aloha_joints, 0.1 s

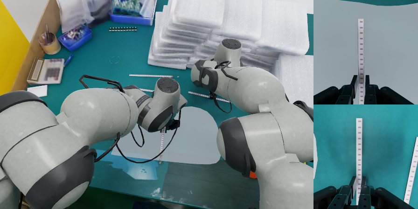R joints 22 46 -14 -92 14 136 -81, 677 -220 15, 0 1 -100, 99 -13 0, 14. L joints -50 31 12 -118 -11 147 -34, 464 -16 22, 0 0 -100, 5 -100 0, 17. Camera 73 -45 954, 48 7 -87, 15 -99 0
[-0.871, 0.546, 0.210, -2.057, -0.198, 2.564, -0.588, 0.20, 0.380, 0.806, -0.236, -1.603, 0.241, 2.367, -1.420, 0.15]

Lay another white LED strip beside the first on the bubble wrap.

[-0.871, 0.546, 0.210, -2.056, -0.198, 2.563, -0.588, 0.20, 0.382, 0.806, -0.237, -1.604, 0.241, 2.366, -1.419, 0.01]
